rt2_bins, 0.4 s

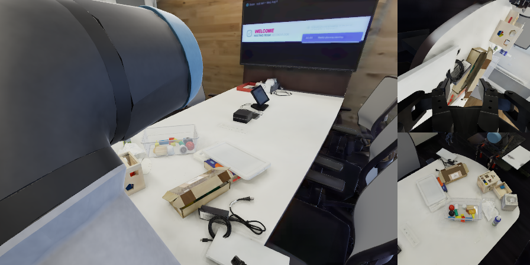R 341 -416 118, 40 82 -40, -28 53 80, 44. Camera 67 -512 636, 69 56 -45, 62 -78 -3

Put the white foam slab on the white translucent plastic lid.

0 139 98 74 208 161 69 122
